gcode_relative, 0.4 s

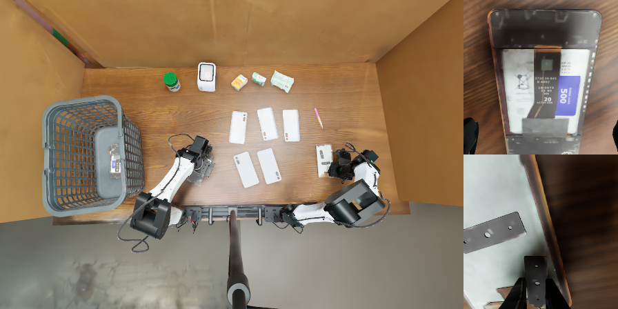R 201 -488 18, 0 5 -100, -25 -97 -4, 14. L 231 158 48, -1 1 -100, -44 -90 0, 95. Camera 141 1 1019, 15 0 -99, 0 -100 0

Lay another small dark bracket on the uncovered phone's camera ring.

T1 G91 G1 X6.1 Y-7.2 Z25.6 A-3.7 B-2.8 C0.5 S9.5
T2 G91 G1 X3.1 Y13.0 Z24.1 A-1.9 B-2.5 C-3.0 S95.2
